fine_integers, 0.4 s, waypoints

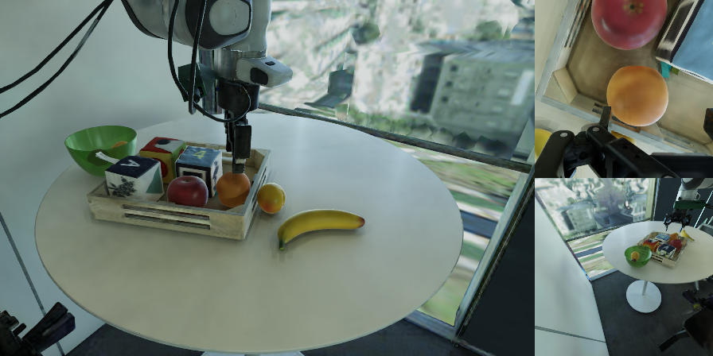R 619 -34 98, -2 7 -100, 67 75 4, 84. Camera 166 -416 398, 72 48 -50, 57 -82 3
61914,-3399,9759,-11009,-28914,-945,8429

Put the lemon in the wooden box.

57007,14114,13074,-5439,-32779,-264,8376
